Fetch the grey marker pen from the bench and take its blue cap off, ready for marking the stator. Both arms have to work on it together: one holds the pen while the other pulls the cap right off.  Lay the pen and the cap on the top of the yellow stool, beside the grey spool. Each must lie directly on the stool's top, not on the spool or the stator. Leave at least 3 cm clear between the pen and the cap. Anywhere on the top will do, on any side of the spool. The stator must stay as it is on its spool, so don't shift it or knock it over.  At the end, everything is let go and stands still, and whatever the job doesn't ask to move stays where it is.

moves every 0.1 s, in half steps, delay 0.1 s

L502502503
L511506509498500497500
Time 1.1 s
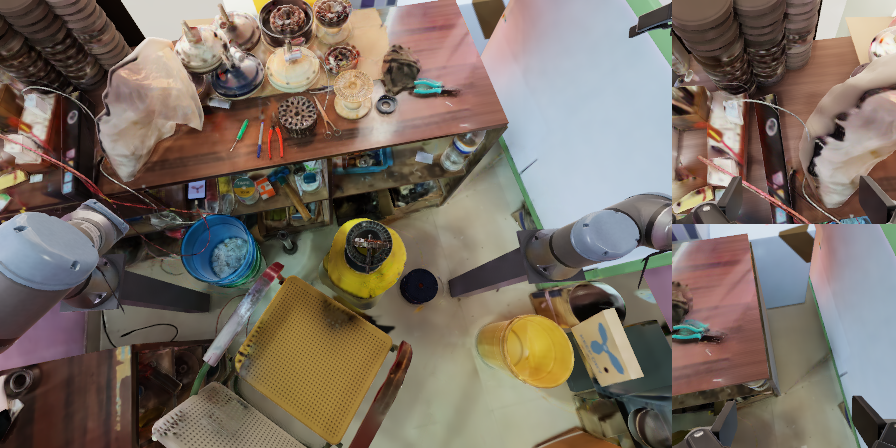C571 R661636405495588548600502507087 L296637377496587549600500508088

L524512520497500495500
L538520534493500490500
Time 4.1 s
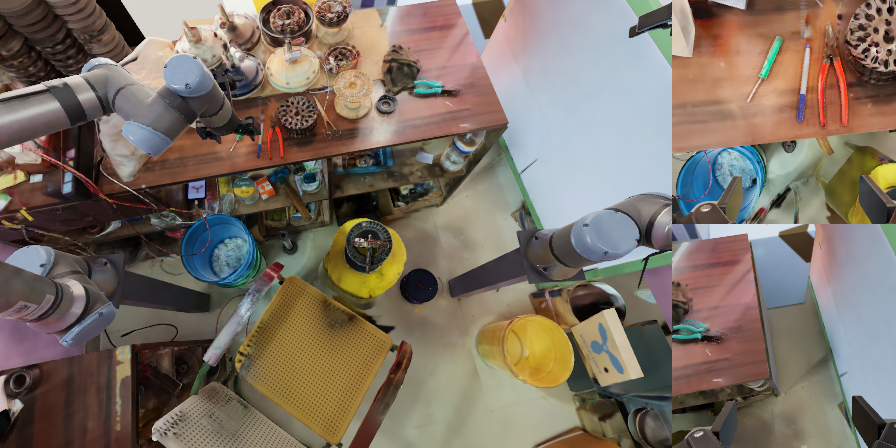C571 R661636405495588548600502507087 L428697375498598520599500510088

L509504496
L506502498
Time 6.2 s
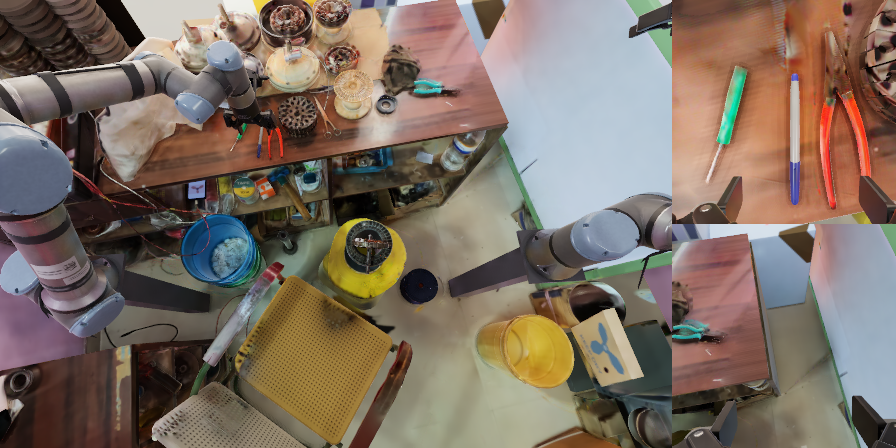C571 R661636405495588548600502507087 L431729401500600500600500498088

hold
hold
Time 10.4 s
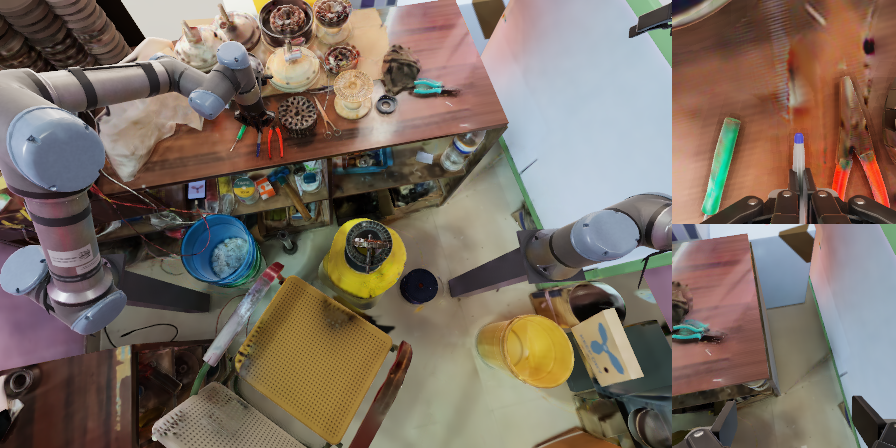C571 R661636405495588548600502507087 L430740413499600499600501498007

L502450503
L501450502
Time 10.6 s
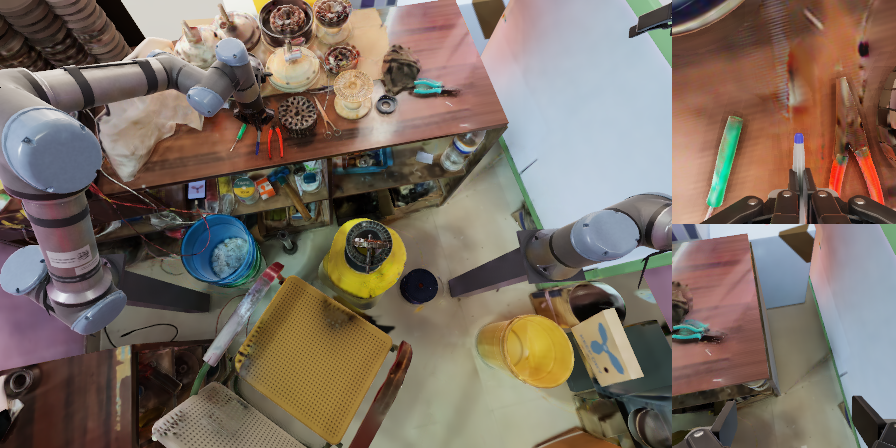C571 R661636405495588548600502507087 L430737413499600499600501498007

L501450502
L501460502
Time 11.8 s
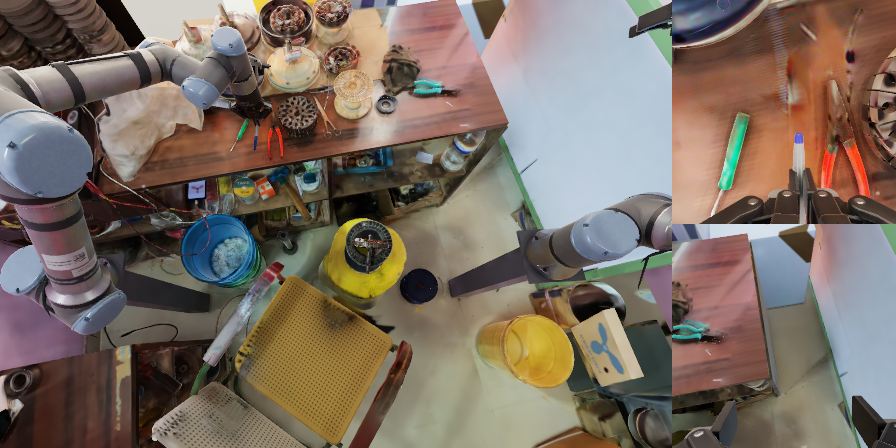C571 R661636405495588548600502507087 L430730413500600500600500498007

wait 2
R495500503499498498500
R476504512499490496500
R448508524499476491500
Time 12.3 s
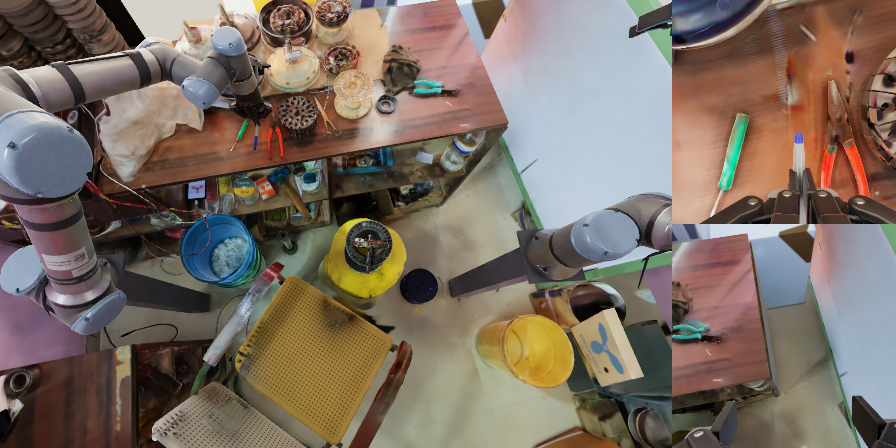C571 R661636405495588548600502507087 L430730413500600500600500498007

R414514538497460485500
R372520550497442478500
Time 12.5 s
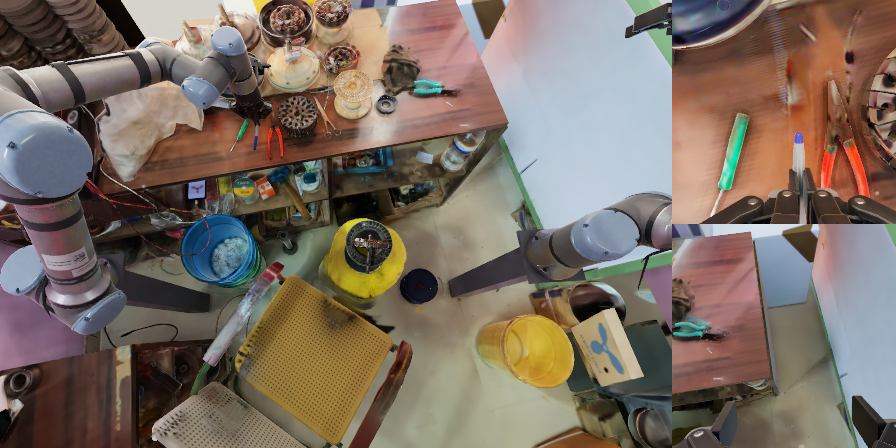C571 R659637406494588547599500511087 L430730413500600500600500498007

R330528557497424471500
R285538559498406465500
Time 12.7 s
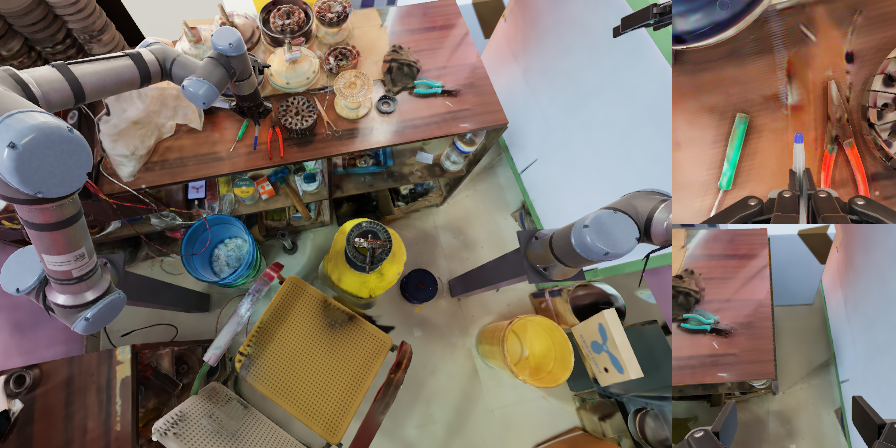C571 R652638409493589546598497522087 L430730413500600500600500498007

R242548550497392461500
R290540534497412468500
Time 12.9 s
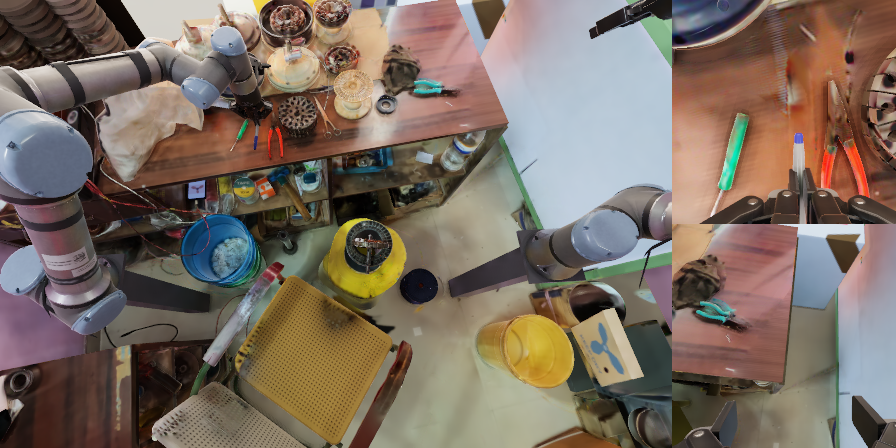C571 R640640413491589544591490539087 L430730413500600500600500498007

R260550519499402464500
R228560497501390460500
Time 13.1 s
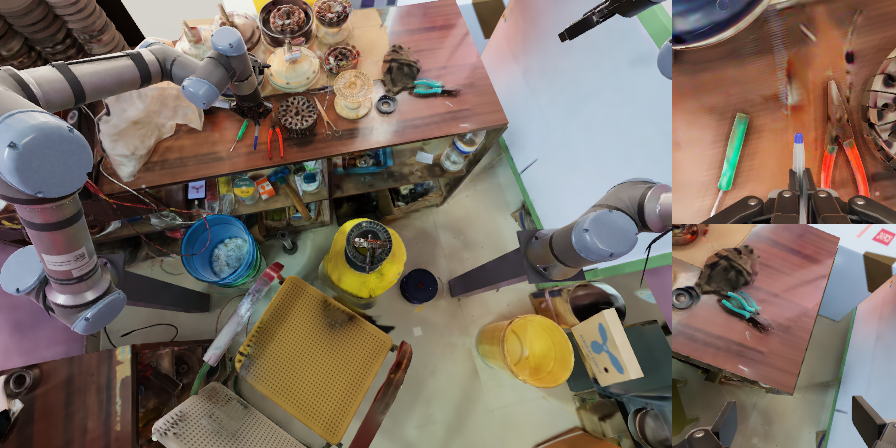C571 R626643415489591541580484558087 L430730413500600500600500498007

R277550492503412469500
R235564466504396463500
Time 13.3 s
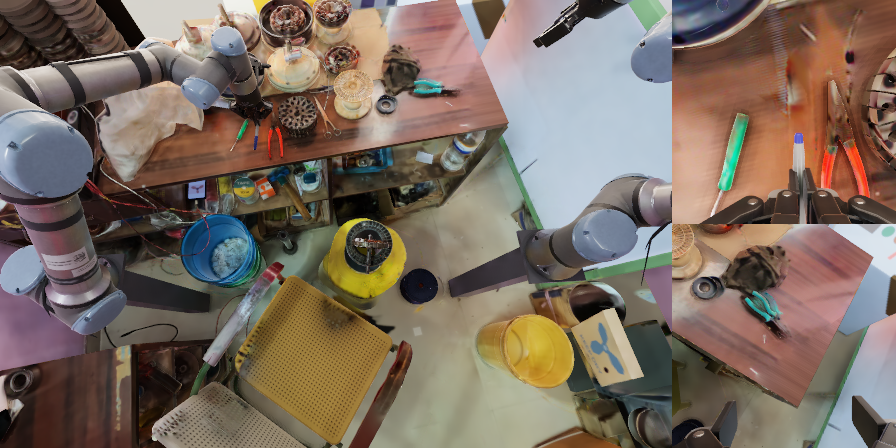C571 R611646416487592538565478573087 L430730413500600500600500498007

R302548467503422473500
R254564437504402468500
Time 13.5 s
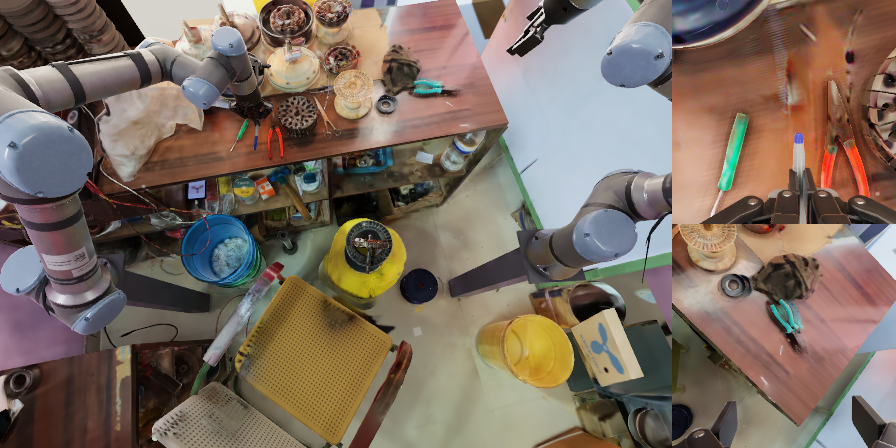C571 R597650415487592536548474584087 L430730413500600500600500498007

R311550446504426475500
R260570407507402468500
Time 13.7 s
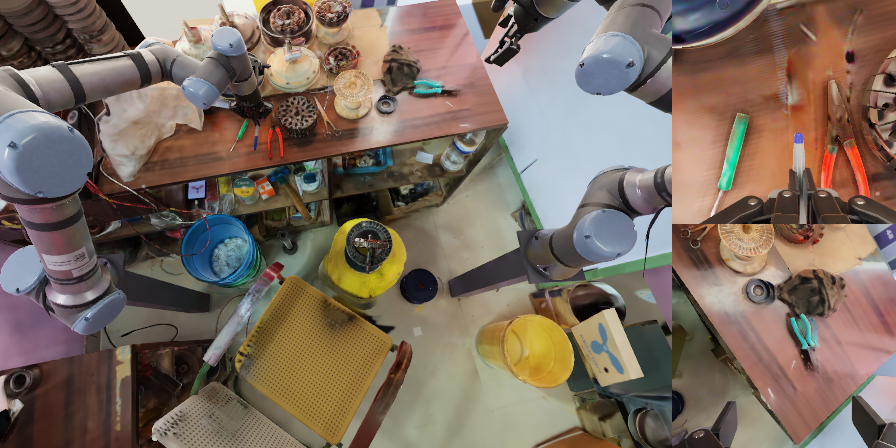C571 R584653412486593534530471591087 L430730413500600499600500498007

R314556422506424477500
R265578376507402468500
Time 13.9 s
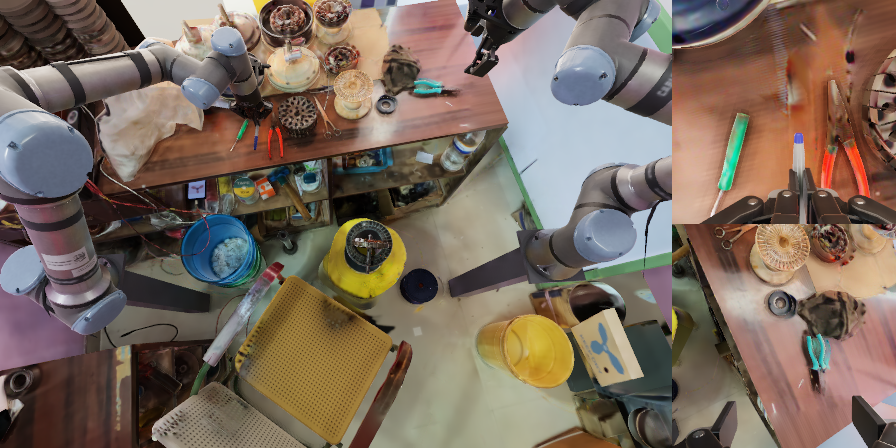C571 R571657408485593533512469594087 L430730413500600499600500498007

R320560399507424475500
R274584348510400469500
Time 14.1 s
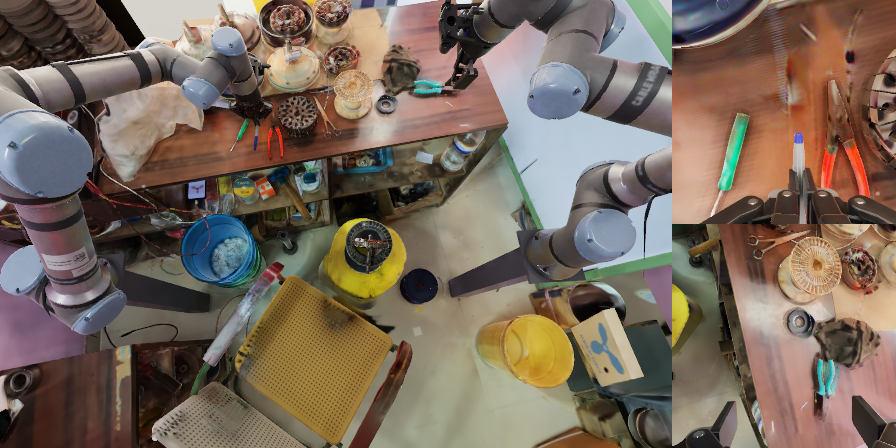C571 R558661402485594531492468594087 L430730413500600499600500498007

R329564378508424477500
R291588322511400470500
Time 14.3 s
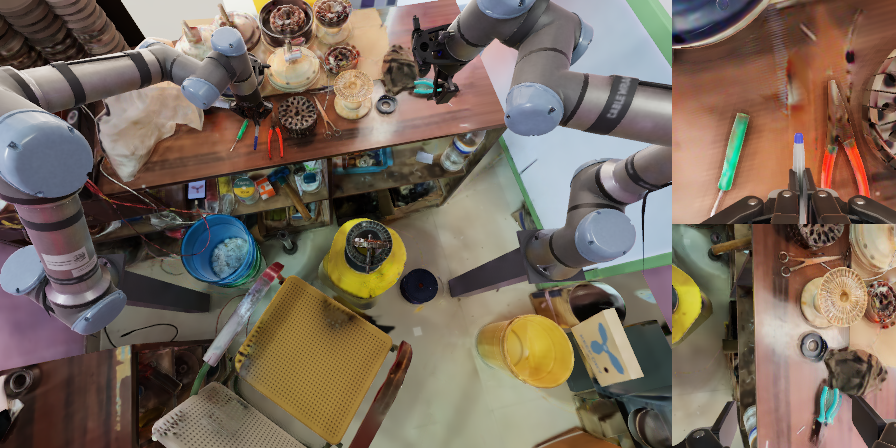C571 R546665394485594530473467591087 L430730413500600499600500498007

R342570357508424477500
R312594297511402470500
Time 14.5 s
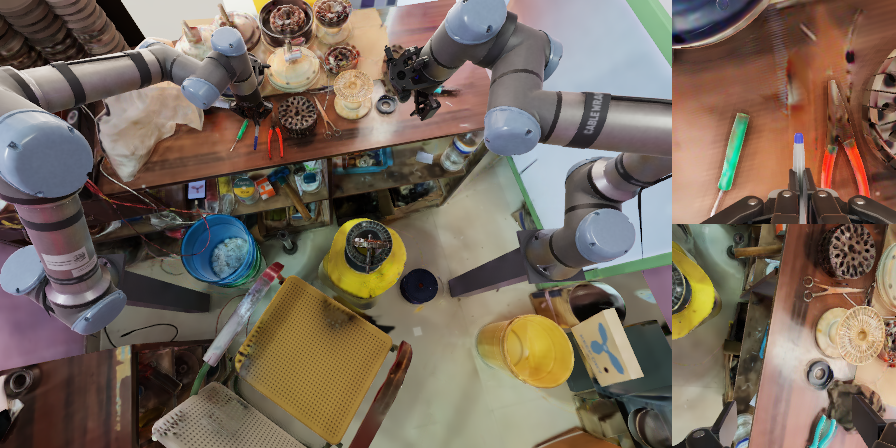C571 R535670385485594529456467583087 L430730413500600499600500498007

R358574338511424478500
R337596280514402471500
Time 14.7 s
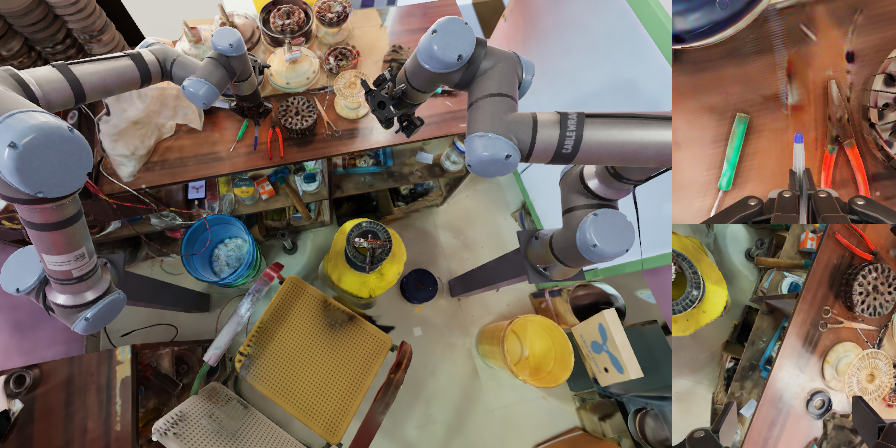C571 R524675375485595528439469573087 L430730413500600499600500498007

R379574326511426478500
R364596270513406474500
